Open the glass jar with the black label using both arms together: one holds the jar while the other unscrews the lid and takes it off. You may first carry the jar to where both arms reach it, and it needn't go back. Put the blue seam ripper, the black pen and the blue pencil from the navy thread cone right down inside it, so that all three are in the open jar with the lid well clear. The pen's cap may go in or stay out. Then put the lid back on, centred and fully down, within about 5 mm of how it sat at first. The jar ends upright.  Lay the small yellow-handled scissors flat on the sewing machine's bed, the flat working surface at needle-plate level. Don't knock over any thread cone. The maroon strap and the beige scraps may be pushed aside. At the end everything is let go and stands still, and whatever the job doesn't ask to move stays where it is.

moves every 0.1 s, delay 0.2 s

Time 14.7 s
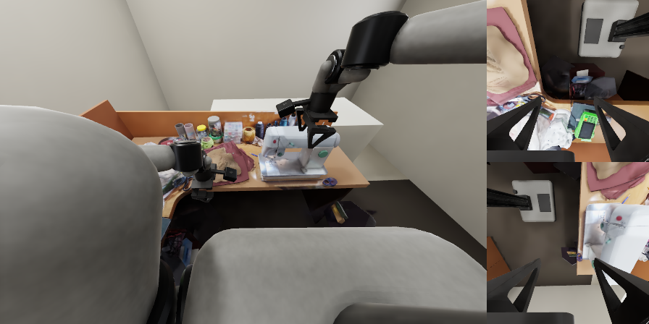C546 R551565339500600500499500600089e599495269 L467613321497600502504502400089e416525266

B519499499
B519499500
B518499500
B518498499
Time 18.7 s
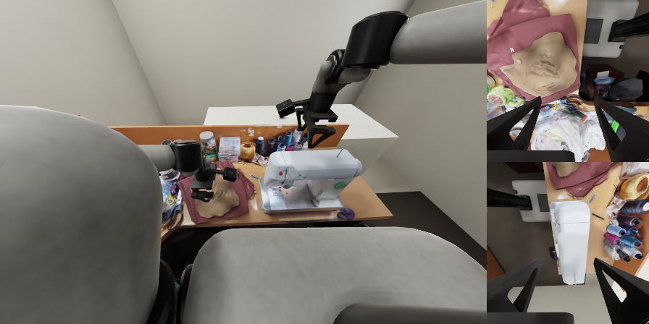C546 R553568338500600500499500600089e602499268 L469616320497600502504502400089e418529264

B519499500
B518499500
B518499499
B518499499
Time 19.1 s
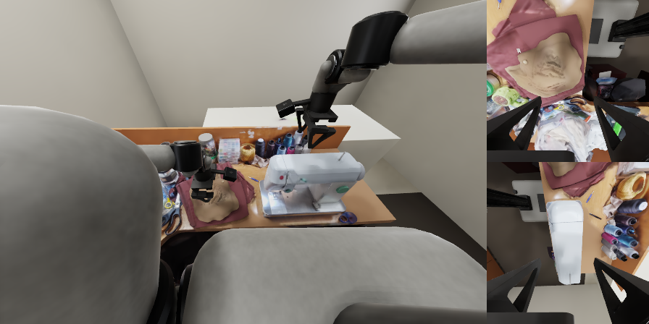C546 R551567339500600500499500600089e599497269 L467615322497600502504502400089e416527266

B519499500
B519498500
B519498499
B519498499
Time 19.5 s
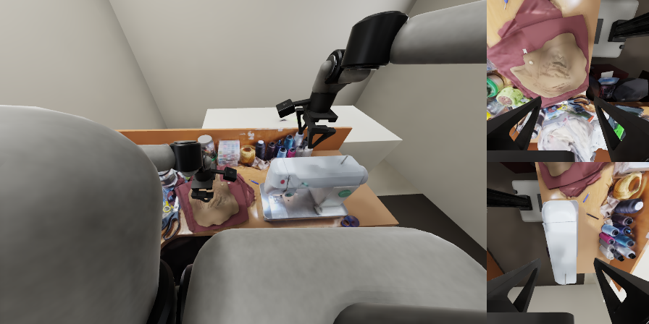C546 R549567340500600500499500600089e598497270 L466615322497600502504502400089e414527266

B519499499
B519499499
B519499499
B519499499
